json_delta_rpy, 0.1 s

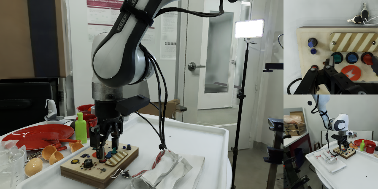R 652 37 49, 0 2 -100, 5 100 2, 69. Camera 351 487 328, 38 -90 -18, -92 -39 1

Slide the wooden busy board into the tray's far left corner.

{"arm": {"position": {"x": 0.9, "y": 15.9, "z": -0.5}, "grip": 0.33}}
